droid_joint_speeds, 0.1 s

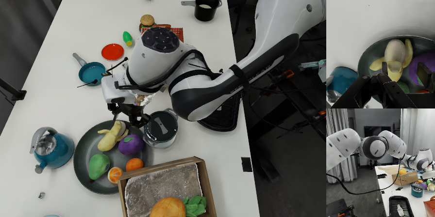R joints -8 59 -3 -63 3 146 -49, 852 -155 102, 38 -7 -92, -56 78 -29, 50. Camera 838 122 677, -19 -41 -89, -90 43 0

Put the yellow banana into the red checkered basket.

[0.00, 0.13, 0.00, 0.16, -0.01, -0.03, 0.00, 0.44]
